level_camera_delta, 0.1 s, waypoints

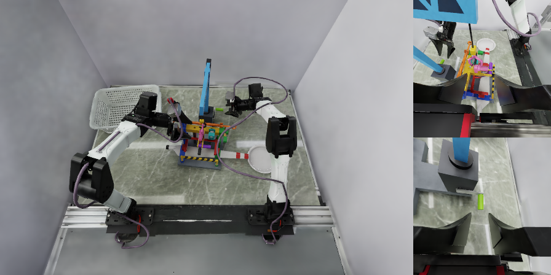R 131 875 693, -84 47 27, 11 -34 93, 44. L -57 717 460, 97 23 0, 1 -3 -100, 72. Camera 952, 2 86 50, 100 -2 0

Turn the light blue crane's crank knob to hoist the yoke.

R495504502499501501501 L462496487505463494492
